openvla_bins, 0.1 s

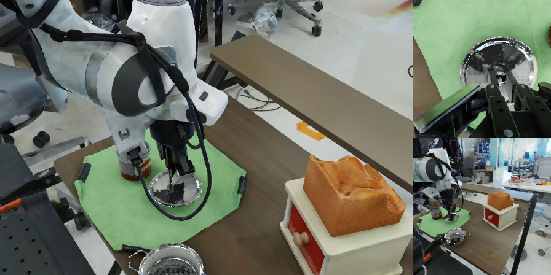R -55 79 796, 1 77 64, -39 -59 71, 17. Camera 614, 0 -77 -64

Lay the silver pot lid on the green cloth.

128 130 129 128 128 128 1
